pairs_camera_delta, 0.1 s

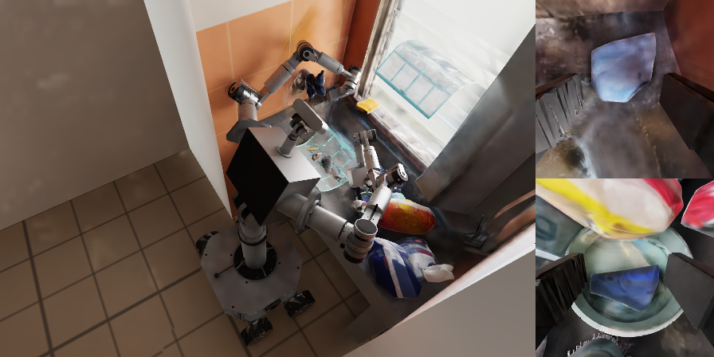R 480 95 1597, 24 94 23, -94 29 -19, 72. L 382 -453 1850, 0 -6 100, 94 -33 -2, 69. Camera 1440, 0 -55 -84

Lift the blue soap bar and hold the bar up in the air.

R: position x=+0 y=+0 z=+0 rotation rx=+0.1 ry=+0.0 rz=+0.1 grip=+1 | L: position x=-1 y=-1 z=+8 rotation rx=-1.0 ry=+0.5 rz=+2.0 grip=+1
